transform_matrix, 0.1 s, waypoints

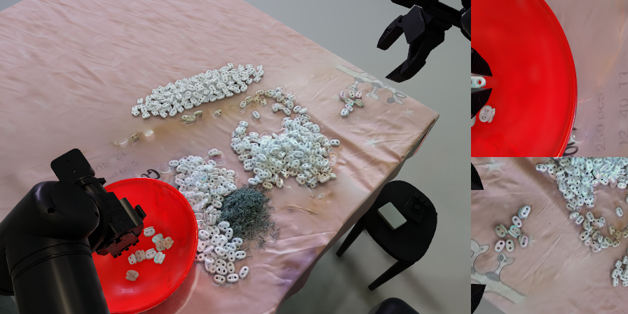R 449 -394 116, 31 27 -91, 67 -74 1, 94. L 587 257 51, 23 -4 -97, -15 -99 0, 13. Camera 265 279 722, 37 -38 -85, -73 -69 -1
right matrix: 0.677 0.670 0.305 0.449 0.614 -0.742 0.269 -0.394 0.407 0.005 -0.913 0.116; gripper: 0.094
left matrix: 0.961 -0.150 0.231 0.587 -0.145 -0.989 -0.039 0.257 0.234 0.004 -0.972 0.051; gripper: 0.013

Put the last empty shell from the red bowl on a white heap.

right matrix: 0.678 0.669 0.304 0.450 0.611 -0.743 0.273 -0.395 0.409 0.000 -0.913 0.117
left matrix: 0.916 -0.332 0.227 0.592 -0.321 -0.943 -0.084 0.213 0.242 0.004 -0.970 0.091; gripper: 0.007
